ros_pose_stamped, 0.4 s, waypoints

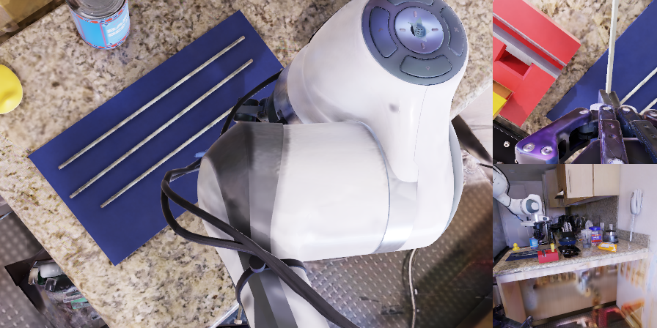R 558 48 104, -2 1 -100, 20 98 1, 4. Camera 455 200 708, 10 -19 -98, -2 -98 19
pose: {position: {x: 0.5581, y: 0.0482, z: 0.1035}, orientation: {x: -0.103, y: -0.995, z: -0.004, w: 0.011}}
gripper: {position: 0.0037}

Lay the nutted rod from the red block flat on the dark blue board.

pose: {position: {x: 0.5736, y: 0.0599, z: 0.0960}, orientation: {x: -0.393, y: -0.920, z: 0.000, w: 0.003}}
gripper: {position: 0.0002}
